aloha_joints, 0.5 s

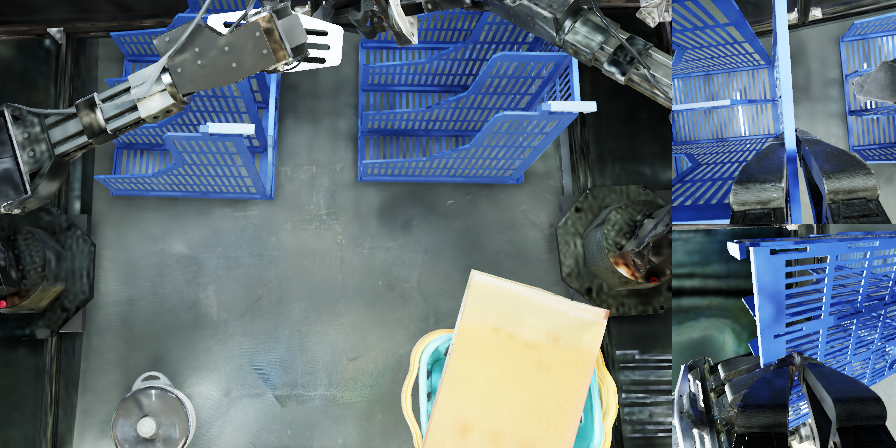R joints -47 2 13 78 39 0, 267 -8 293, 6 94 -35, -4 -35 -94, 0. L joints 19 21 -32 25 94 -62, 236 48 278, 45 3 -89, -9 -99 -8, 2. Camera -156 -14 1044, 21 0 -98, -4 -100 0
[0.331, 0.359, -0.559, 0.438, 1.637, -1.085, 0.03, -0.815, 0.038, 0.228, 1.357, 0.689, 0.000, 0.00]

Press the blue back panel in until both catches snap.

[0.331, 0.358, -0.558, 0.438, 1.633, -1.086, 0.36, -0.815, 0.038, 0.228, 1.357, 0.689, 0.000, 0.00]
